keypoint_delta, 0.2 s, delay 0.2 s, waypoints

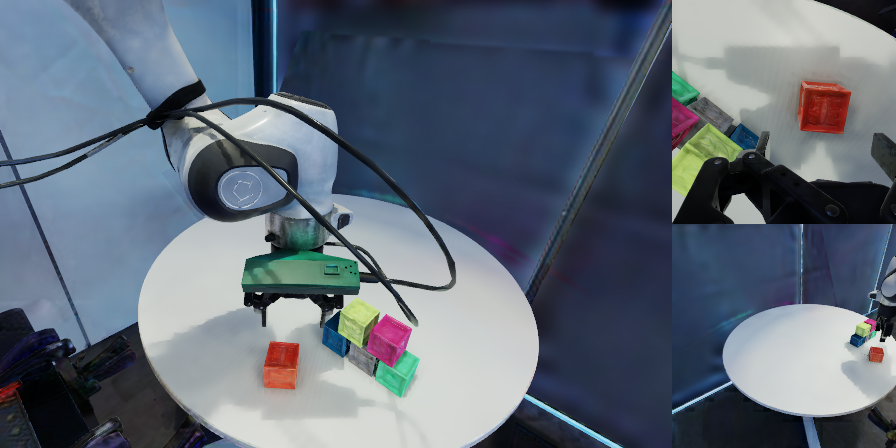R -35 388 363, -1 100 -2, -100 -1 -6, 88. Camera 509, 4 47 88, 100 -9 0

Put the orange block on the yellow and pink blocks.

R487525494501499494500499512
